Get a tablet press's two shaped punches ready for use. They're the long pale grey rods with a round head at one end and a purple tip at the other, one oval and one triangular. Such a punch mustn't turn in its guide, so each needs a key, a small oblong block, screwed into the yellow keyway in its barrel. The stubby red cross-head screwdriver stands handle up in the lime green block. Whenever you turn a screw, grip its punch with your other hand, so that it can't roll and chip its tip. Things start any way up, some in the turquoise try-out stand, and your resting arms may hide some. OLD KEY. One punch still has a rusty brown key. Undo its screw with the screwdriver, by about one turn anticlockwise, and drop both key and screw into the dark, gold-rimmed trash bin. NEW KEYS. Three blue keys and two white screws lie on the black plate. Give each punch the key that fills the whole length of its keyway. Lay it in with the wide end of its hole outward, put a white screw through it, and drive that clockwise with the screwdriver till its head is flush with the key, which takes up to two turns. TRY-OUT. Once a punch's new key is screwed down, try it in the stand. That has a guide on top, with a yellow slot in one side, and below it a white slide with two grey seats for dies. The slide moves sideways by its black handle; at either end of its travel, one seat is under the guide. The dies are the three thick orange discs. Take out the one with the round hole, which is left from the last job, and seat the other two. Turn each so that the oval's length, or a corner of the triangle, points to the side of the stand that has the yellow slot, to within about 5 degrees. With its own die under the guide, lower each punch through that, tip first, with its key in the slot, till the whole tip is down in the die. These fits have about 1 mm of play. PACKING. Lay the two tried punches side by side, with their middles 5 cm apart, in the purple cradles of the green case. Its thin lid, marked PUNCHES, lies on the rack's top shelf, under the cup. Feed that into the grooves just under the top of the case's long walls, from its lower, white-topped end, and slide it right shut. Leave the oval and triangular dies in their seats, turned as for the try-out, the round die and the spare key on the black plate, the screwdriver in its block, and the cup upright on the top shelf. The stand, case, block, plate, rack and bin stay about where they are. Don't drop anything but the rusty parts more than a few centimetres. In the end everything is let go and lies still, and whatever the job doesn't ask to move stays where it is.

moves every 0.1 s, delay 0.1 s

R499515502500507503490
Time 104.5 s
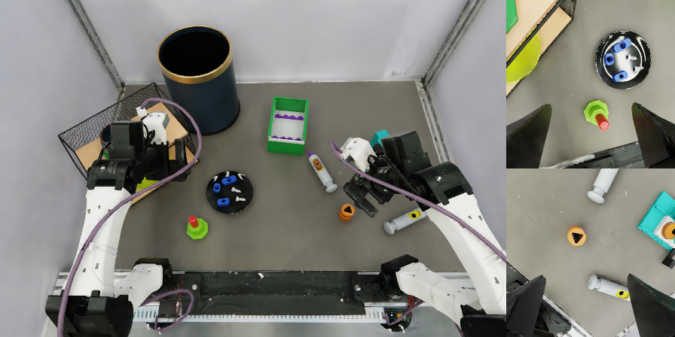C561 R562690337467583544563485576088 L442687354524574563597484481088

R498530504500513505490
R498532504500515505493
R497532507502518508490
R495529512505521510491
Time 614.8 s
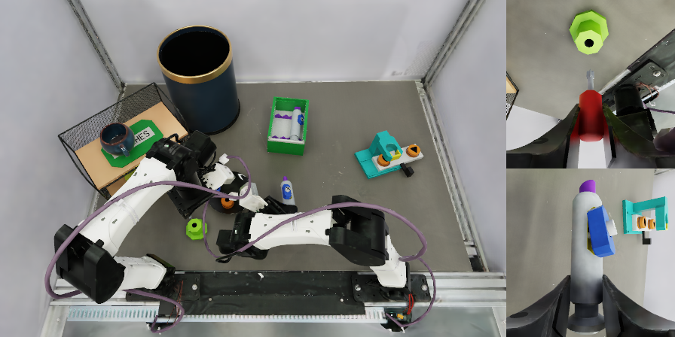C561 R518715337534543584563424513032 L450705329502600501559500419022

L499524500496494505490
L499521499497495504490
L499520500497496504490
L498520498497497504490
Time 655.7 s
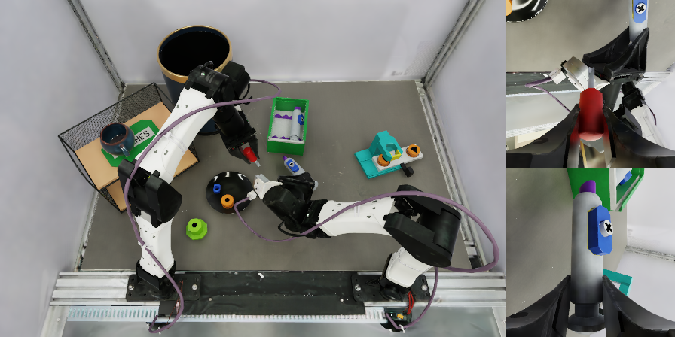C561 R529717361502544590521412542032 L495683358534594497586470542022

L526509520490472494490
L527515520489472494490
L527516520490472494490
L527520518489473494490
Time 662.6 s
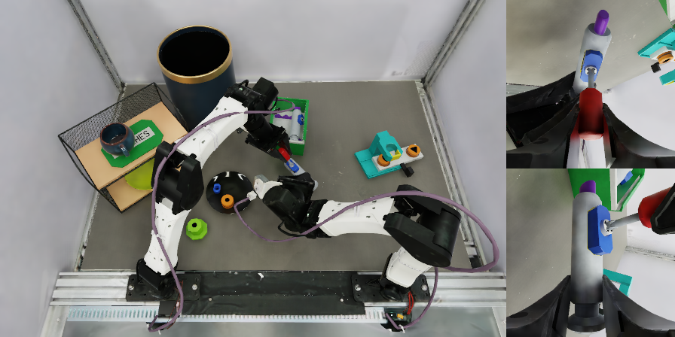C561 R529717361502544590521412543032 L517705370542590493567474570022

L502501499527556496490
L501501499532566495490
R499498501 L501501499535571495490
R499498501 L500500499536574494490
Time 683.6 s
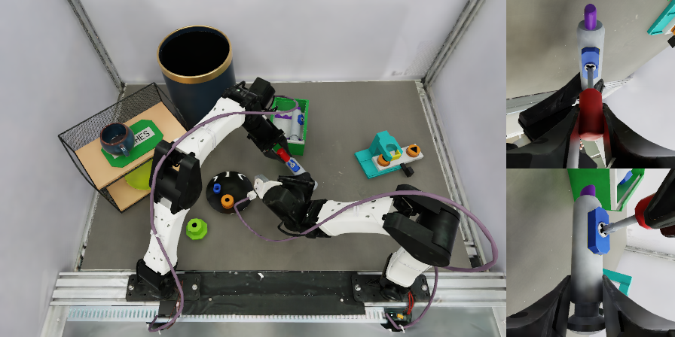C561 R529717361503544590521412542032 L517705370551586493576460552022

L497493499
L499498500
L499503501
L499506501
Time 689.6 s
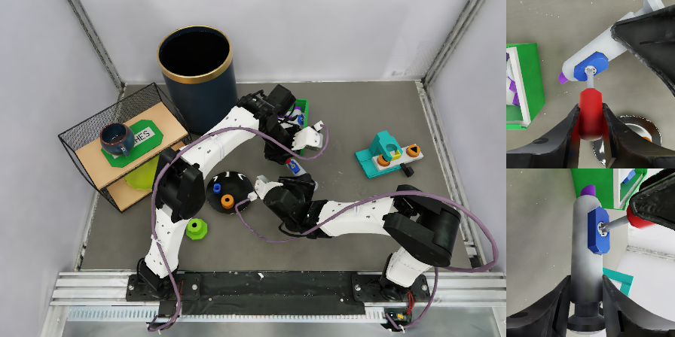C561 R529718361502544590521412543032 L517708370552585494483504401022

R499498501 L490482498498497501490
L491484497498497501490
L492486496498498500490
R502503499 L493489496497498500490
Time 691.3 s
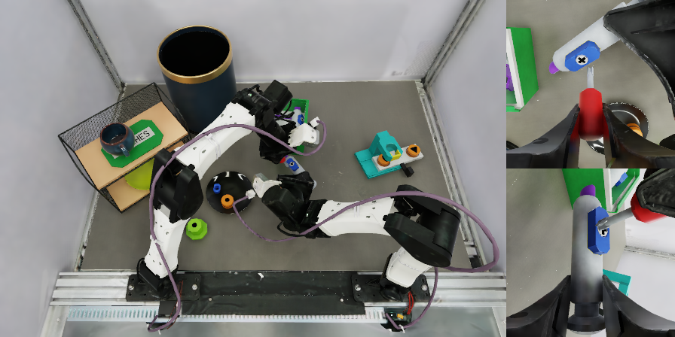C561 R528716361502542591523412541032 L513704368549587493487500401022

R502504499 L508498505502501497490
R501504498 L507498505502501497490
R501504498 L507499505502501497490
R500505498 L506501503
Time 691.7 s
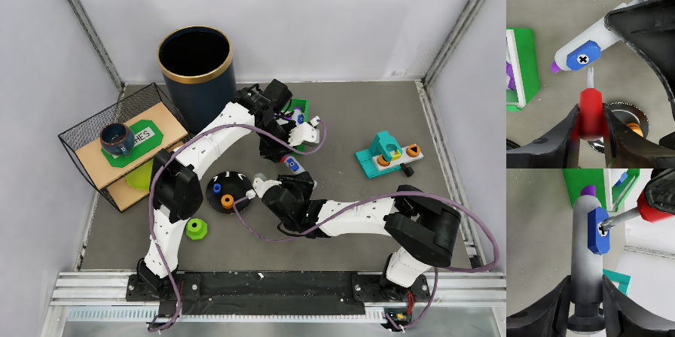C561 R528716361502542591523412541032 L513703369550587494487501401022

R500505498 L505501502
R500505498 L504502501
R499503499 L502503499
L501503499
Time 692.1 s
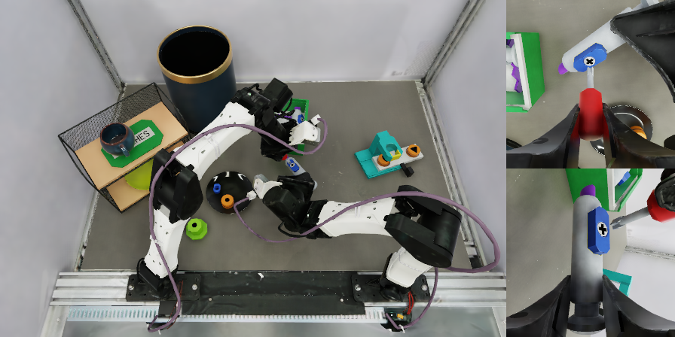C561 R528717361502544590522412542032 L515703370551586495486503401022

L500503499
L499503499
L499504499
L499504499
L499503499
L499503499
L499503499
L499503499
L486497497500497500490
L472491496501495499490
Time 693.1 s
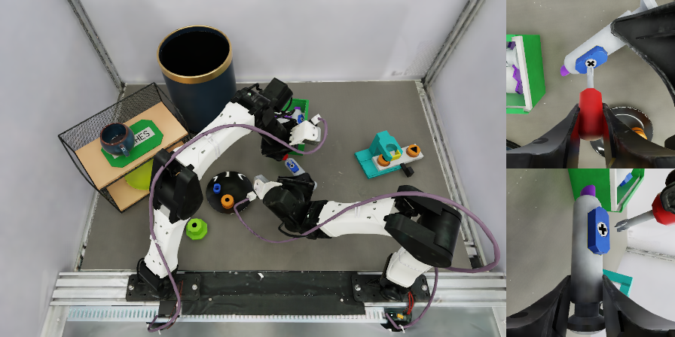C561 R528717361501544590522412543032 L515703370552585495486502401022

L470488495502495499490
L464482496505492497490
L464482495507491495490
L459492490506490496490
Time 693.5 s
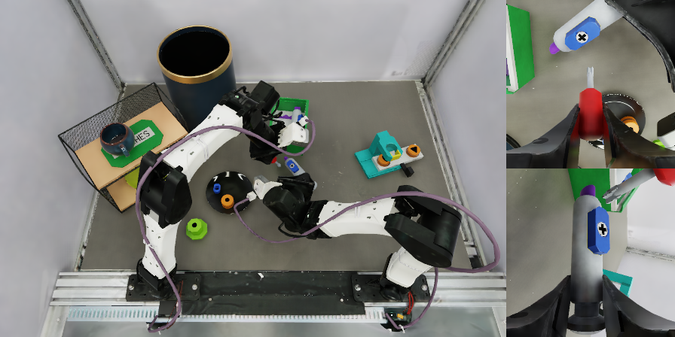C561 R528717361501544590522412543032 L504703367551586497492501400022

L467494494505491497490
L469497496504490498490
L469501494503489500490
L462507488501487502490
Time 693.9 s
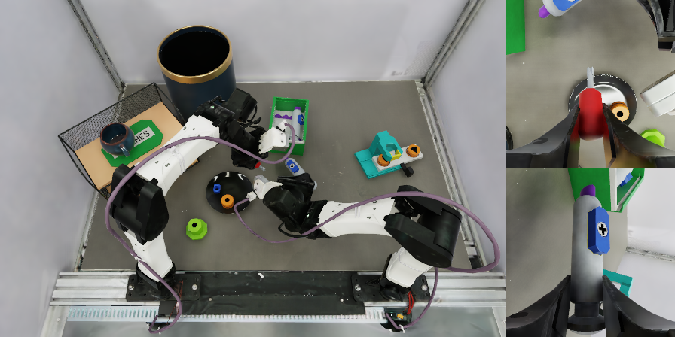C561 R528717361501544590522412543032 L493703363552585502500503400022

L466504491501488502490
L466502491502488504490
L465504490502487506490
L458510485500486509490
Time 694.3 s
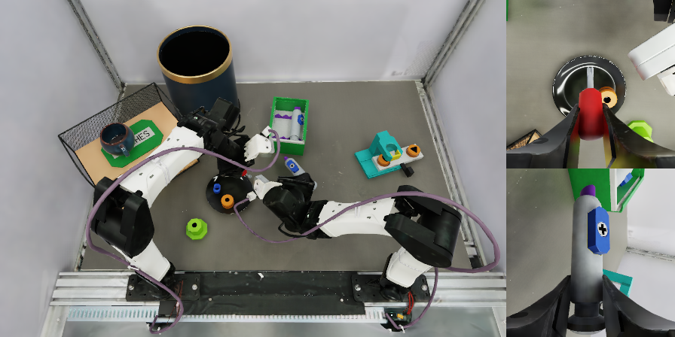C561 R528717361501544590522412543032 L484705358551586505509500400022

L463509487499487508490
L462508486499486510490
L461509482497485512490
L456512475495484515490
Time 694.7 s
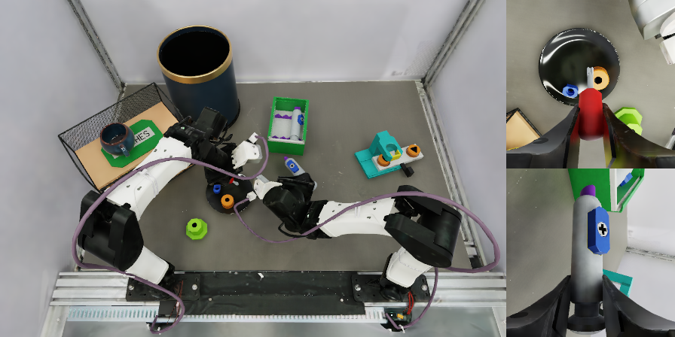C561 R528717361501544590522412543032 L474708353545589508520499402022

L453511470493483517490
L453510467492482519490
L459509470493484518490
L459507467492483521490
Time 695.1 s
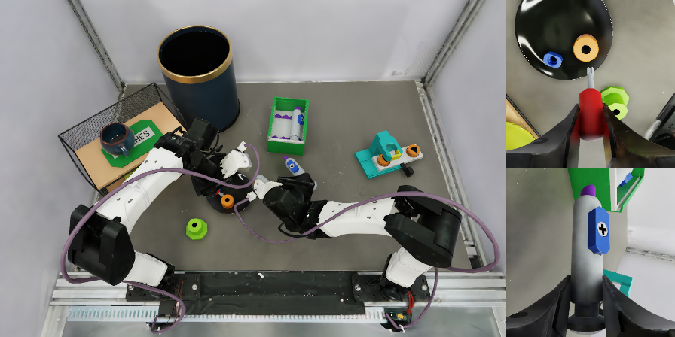C561 R528717361501544590522412543032 L464710345533594508532497405022

L460506465491482522490
L466504470492485520490
L469503469492486520490
L473502470493488520490
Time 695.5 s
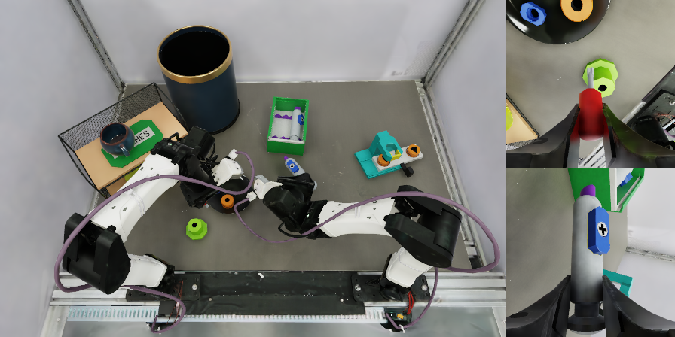C561 R528717361501544590522412543032 L456711338519598505545496411022

L475501470493489520490
L477501474494490517490
L480504481496492514490
L482508485497494512490
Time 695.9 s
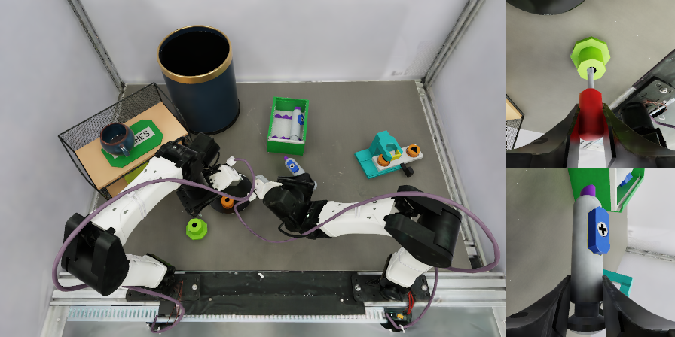C561 R528717361501544590522412543032 L453711332508600501553496415022

L485510488498496510490
L487510490499497509490
L489509493500498508490
L490509495501498507490
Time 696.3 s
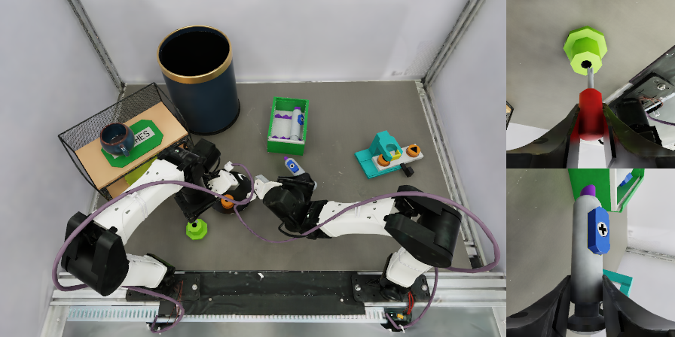C561 R528717361501544590522412543032 L451714329504600497555495417022

L491509497501498507490
L492507498501498506490
L492504499502499506490
L493503499502499506490
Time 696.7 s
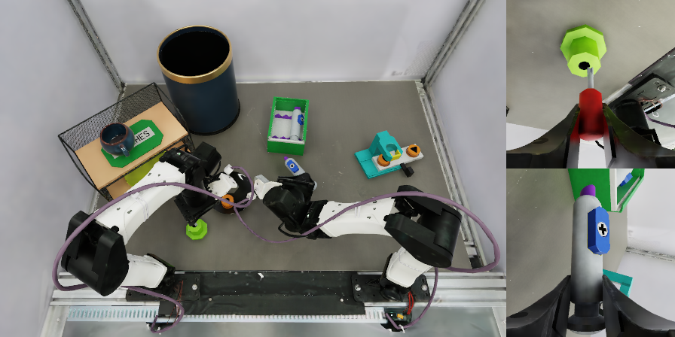C561 R528717361501544590522412543032 L451716329503600497556496417022

L492502499501500506490
L492502498501500506490
L492502498501500506490
L493502498501499505490
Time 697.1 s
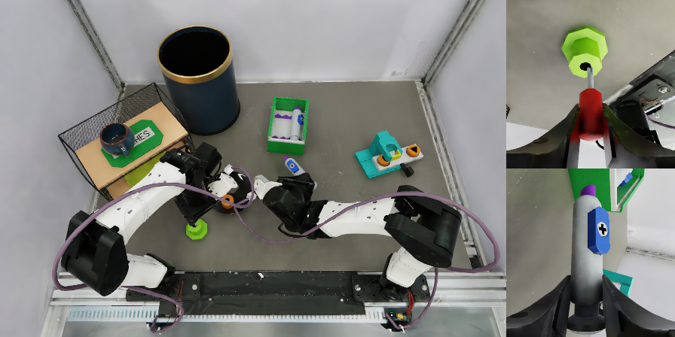C561 R528717361501544590522412543032 L451716329501600498556498417022

L495501499500499504490
L496499500
L498499499
hold
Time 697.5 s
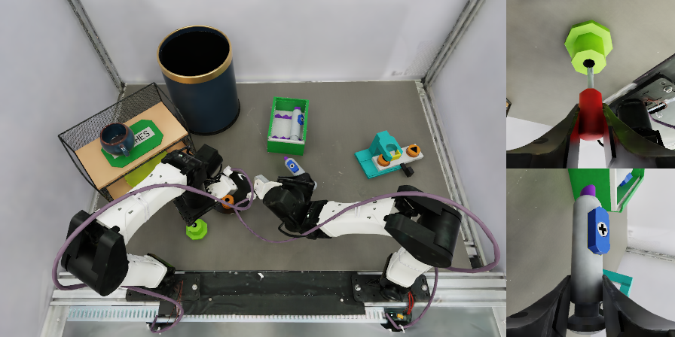C561 R528717361501544590522412543032 L449717329498600499557500418022

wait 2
L500502499
L500505499
L500508499
L499510499
L500508500
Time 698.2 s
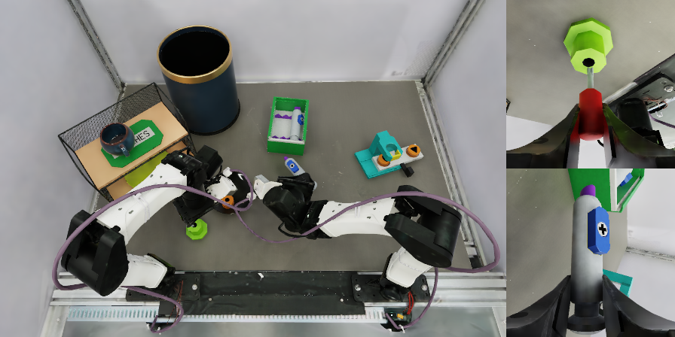C561 R528717361501544590522412543032 L449718328496600497557500418022

L502506503
L502504503
L502504503
L502504503
L502504503
L502504503
L502504503
L502504503
L502504503
L502504503
L501504503
L501504503
L501500503
L502496503
L503494504
L504492505
L504492505
L504492505
L504492505
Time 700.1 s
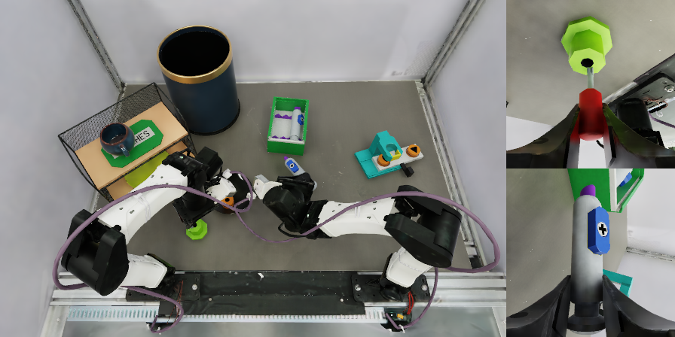C561 R528717361501544590522412543032 L449718328496600497557499418022

L504492505
L503493504
L501495501
L499497498
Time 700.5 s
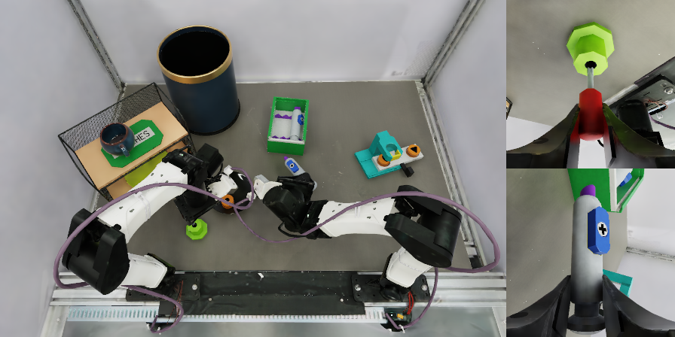C561 R528717361501544590522412543032 L450717330498600499557501418022

L498499497
L499499497
L499499498
L499500498
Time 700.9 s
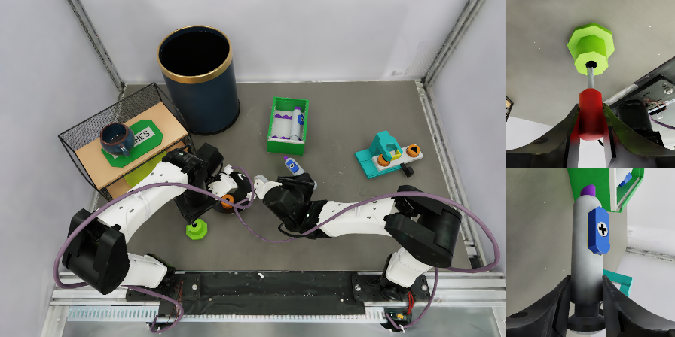C561 R528717361501544590522412543032 L450717330497600499557501418022

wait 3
L499503500
L499506499
L499506499
L499509498
L498512497
L498512498
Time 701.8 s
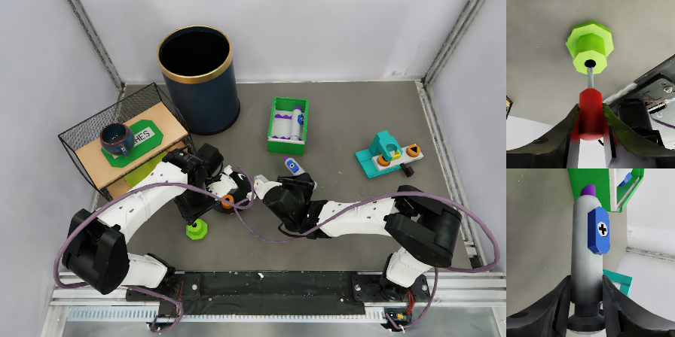C561 R528717361501544590522412543032 L450717329497600498557500418022

L499511498
L500508499
L499508499
L499508498
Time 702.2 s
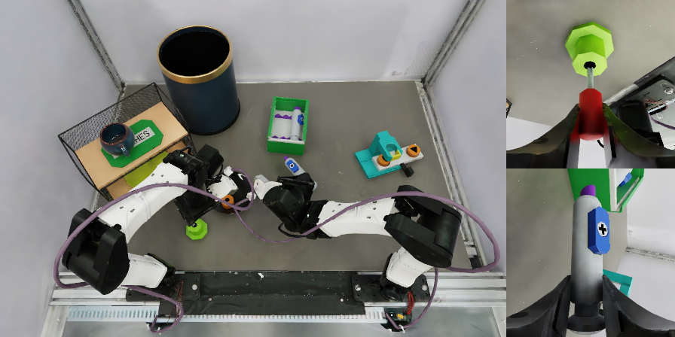C561 R528717361501544590522412543032 L450718329497600498557500418022

L499508498
L499506499
L500504500
L500502499
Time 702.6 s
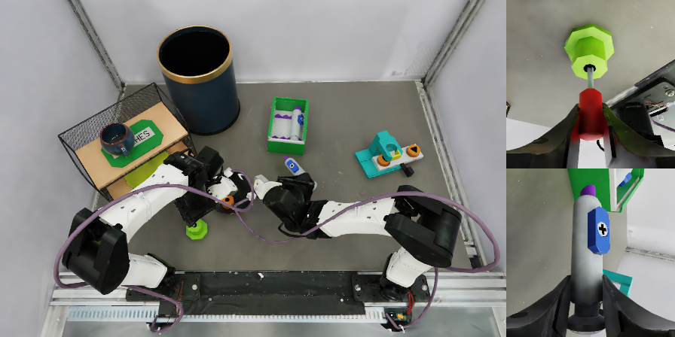C561 R528717361501544590522412543032 L450719329497600499557500418022

hold
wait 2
L500506499
L500511500
L500514500
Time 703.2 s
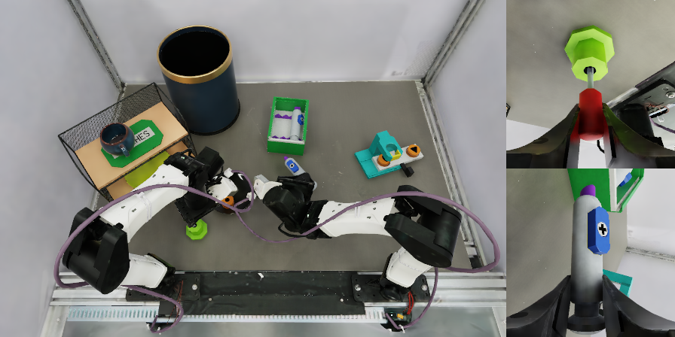C561 R528717361501544590522412543032 L449721329497600498557500418022

L501510501
L501508502
L502507502
L502508503
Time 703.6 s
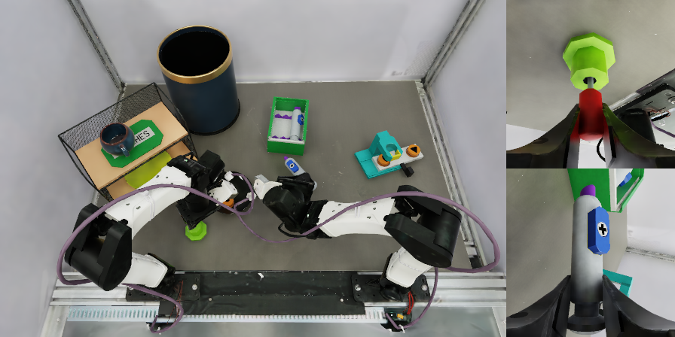C561 R528717361501544590522412543032 L449724328496600497557500418022

L502509503
L502509503
L502507503
L502503503
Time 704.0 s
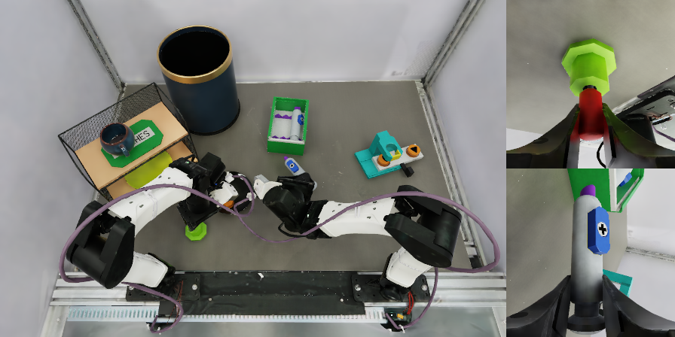C561 R528717361501544590522412543032 L449727328496600497557500418022

L502501503
L502500503
L502500502
L502500502
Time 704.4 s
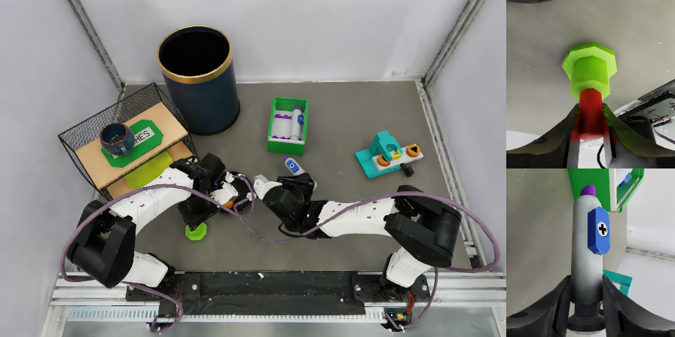C561 R528717361501544590522412543032 L450727329497600498557500418022

L501500502
hold
L501499501501501499518
L501499501501501499518
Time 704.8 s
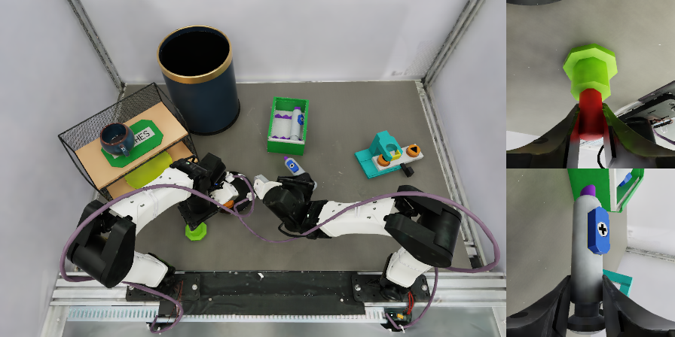C561 R528717361501544590522412543032 L450727329497600498557500418022

L501499501501500499518
hold
hold
hold
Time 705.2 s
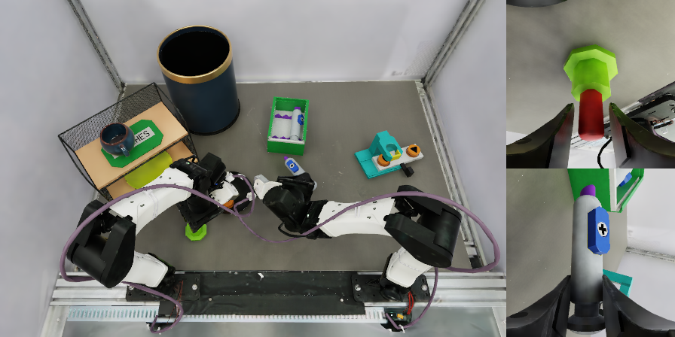C561 R528717361501544590522412543032 L450727329497600498557500418039

hold
hold
hold
hold
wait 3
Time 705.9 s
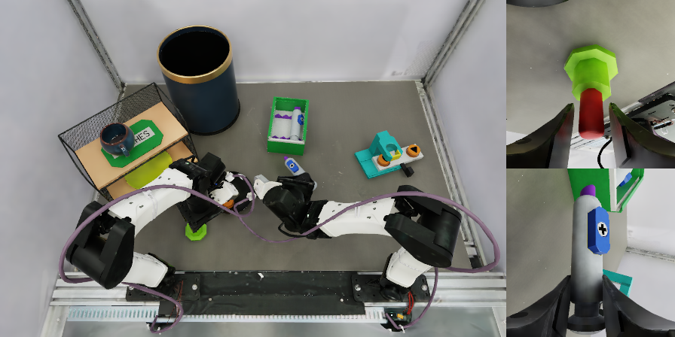C561 R528717361501544590522412543032 L450727329497600499557501418039

hold
R508496503496505505490 L500487499
R515493505493510511490 L500473499
R521489506490514516490 L498459503501496498500
R523488504488515519490 L497448509503492497500
R516491498490510516490 L496459507502492497500
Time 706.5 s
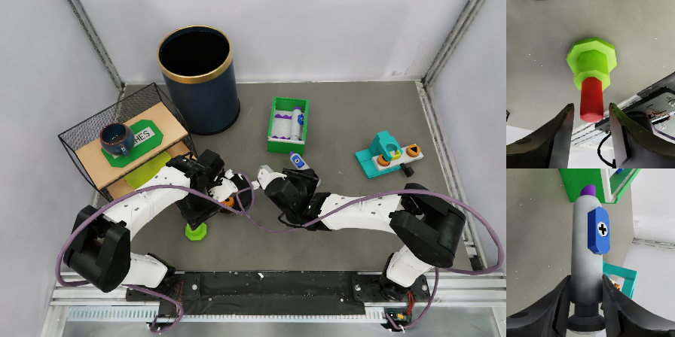C561 R533714364508548588536417542032 L451719331500600502558502418039

R515494496488510516490 L490466508502487497500
R517497495487511517490 L487472509502484496500
R519495497486514519490 L487470514505480494500
R521490498486516522490 L489467520509478492500
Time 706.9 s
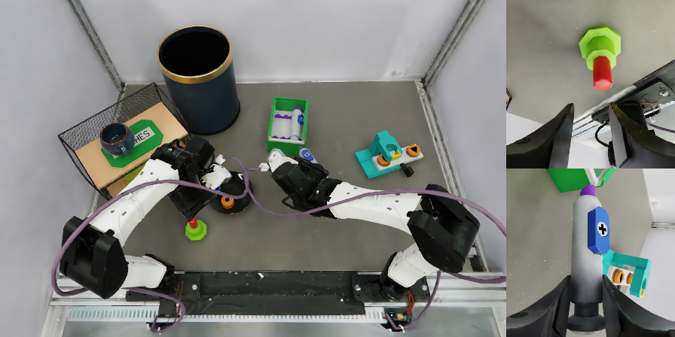C561 R538711366511555582553426542032 L447710334503600505569502427039

R521489497487517522490 L490467521510478491500
R519490495486517522490 L490468521509478491500
R518491493486517522490 L490469522509478491500
R517492492486518522490 L490469522510478491500
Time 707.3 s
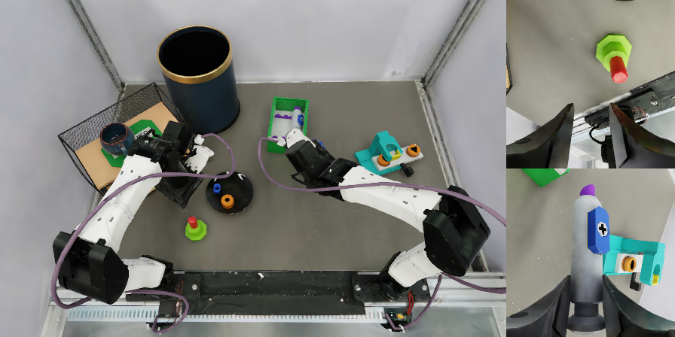C561 R546706369515564575574442535032 L444702340508598516583502444039

R517491491486518522490 L494476515507484494500
R517491490487518522490 L497483510505490496500
R516490490487519522490 L501489505503496497500
R515490490488519522490 L500492504502498498500
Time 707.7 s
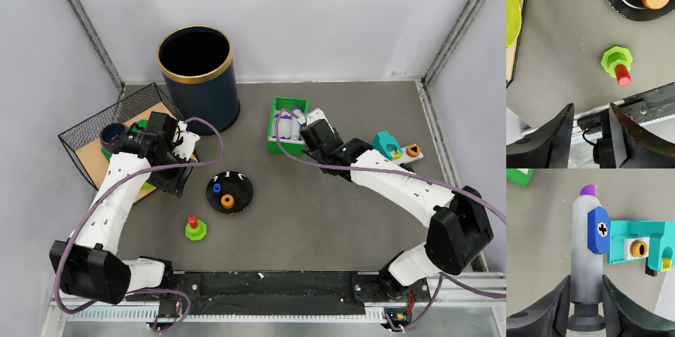C561 R552703371517572567589459522032 L442698343510597522589501455039

R513490490488519522490 L501493504
R512491490488519521490 L500493504
R512493490487520521490 L500493504
R511495490486520521490 L500495503
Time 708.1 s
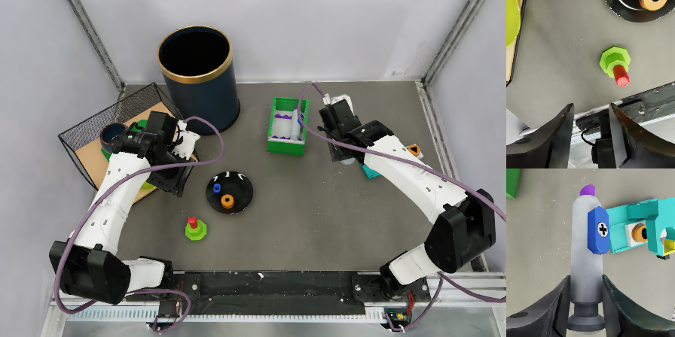C561 R559697373517578560597476503032 L442697344511597523590501456039

R510497489486520521490 L500497502
R508498488486520521490
R502501486488514517490
R500500487489513516490
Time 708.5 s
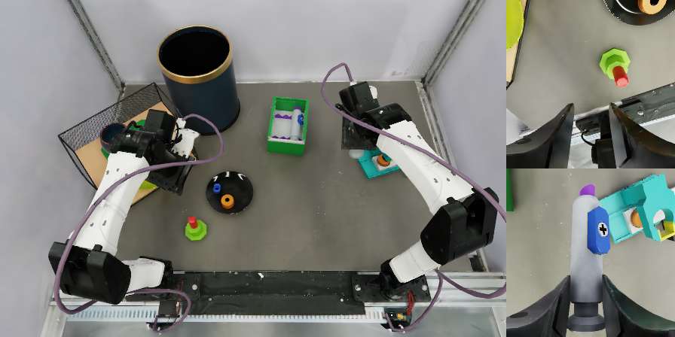C561 R565694375516584551598492483032 L442696344511596524590501456039

R499501487490512515490
R499499489490512515490
R497499489492508513490
R498499489492508512490
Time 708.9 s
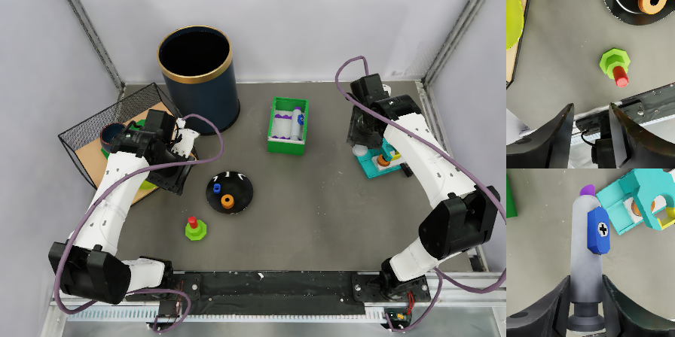C561 R567693375514587546596500471032 L442696344511596524590501456039

R496500488492508512490
R497499489492509513490
R497499491492509513490
R497500490492508512490
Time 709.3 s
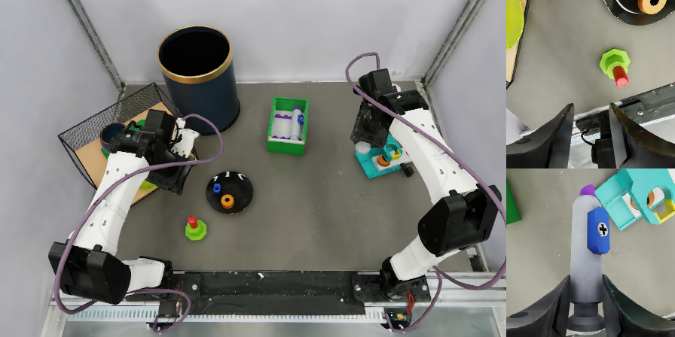C561 R569692375512589543593505463032 L442696344511596524590501456039

R494501489493505510490
R491502488493502508490
R490502488494500507490
R490502489494499506490
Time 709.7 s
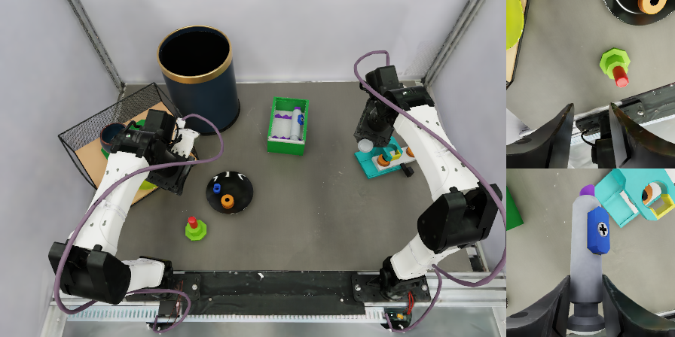C561 R570691375512590541591507458032 L442696344511596524590501456039

R490502489495499506490
R491502489495499506490
R492502490496500505490
R494501493497500504490
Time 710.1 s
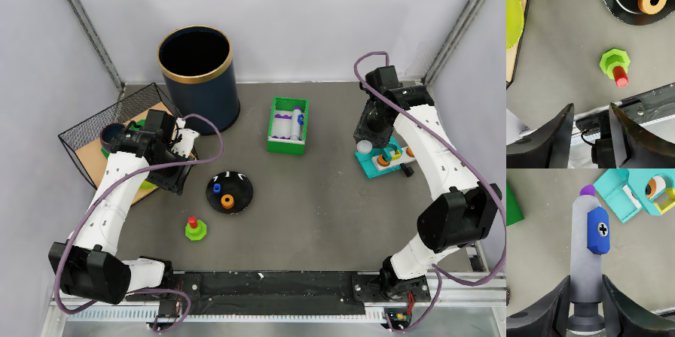C561 R569692373509592539591509459032 L442696344511596524590501456039

R496500496498500502490
R499500498
hold
hold
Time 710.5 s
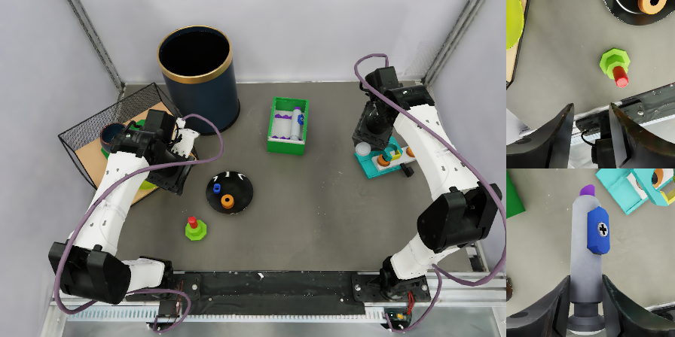C561 R568692372507593537590510458032 L442696344511596524590501456039

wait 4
R506496503499507504490
R511493504497513508490
R514491505495519512490
R516492503494523514490
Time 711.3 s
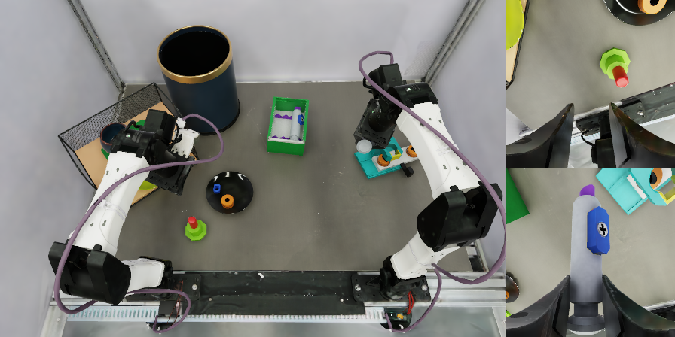C561 R572689375505593536584516447032 L442696344511596524590501456039

R513495500492523516490
R510495498491523517490
R509495498491523517490
R509495498491523517490
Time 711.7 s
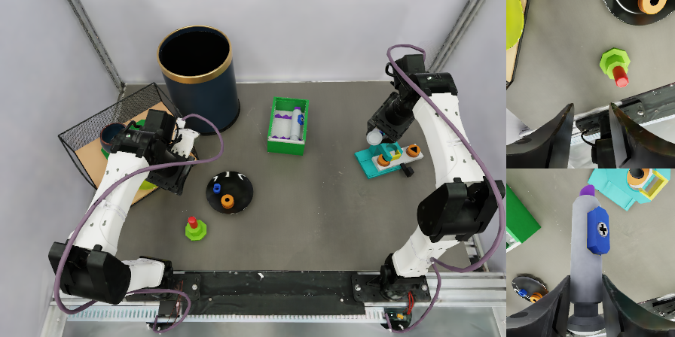C561 R577687376501595531568522430032 L442696344511596524590501456039

R508495498491523517490
R507495498491524518490
R507495498491524518490
R506496498491524518490
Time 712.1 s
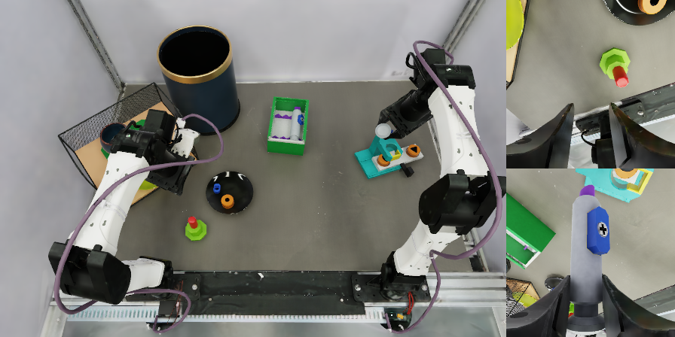C561 R583685378495596527546526415032 L442696344511596524590501456039

R506496498491524518490
R506495499491524518490
R505496499491524519490
R505496499491524519490
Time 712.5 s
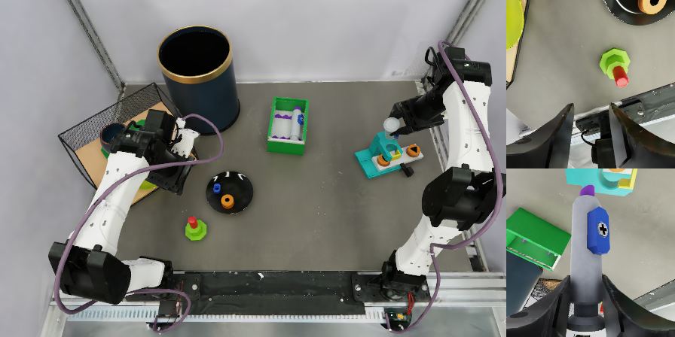C561 R588683379488596524521526406032 L442696344511596524590501456039

R505496499491524520490
R504496499491524520490
R504496500491524520490
R503496501491524520490
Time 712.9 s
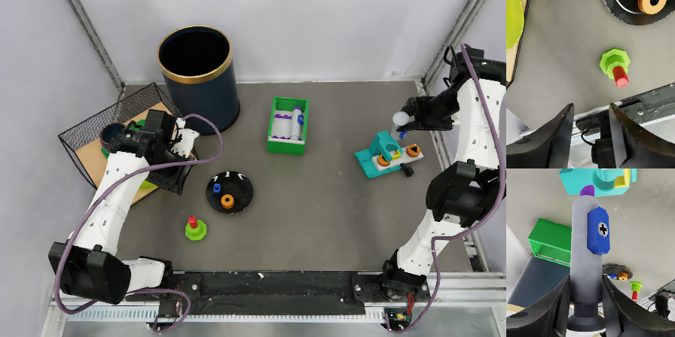C561 R593682381481595523494523403032 L442696344511596524590501456039

R503496501491524521490
R503497501492525521490
R504500501492525522490
R503502501492524522490
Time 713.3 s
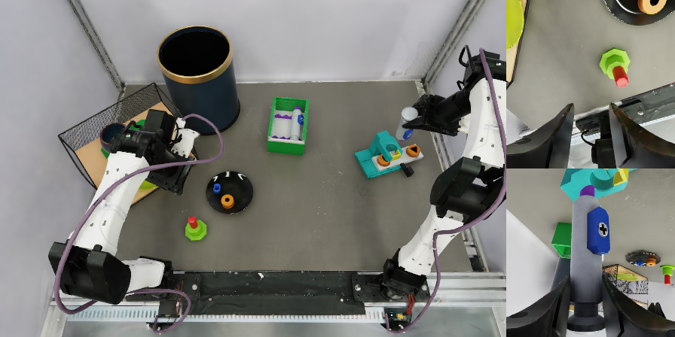C561 R598681382474593525468516407032 L442696344511596524590501456039

R498504500493517518490
R493510499493511515490
R490514498494506512490
R490516498495504511490
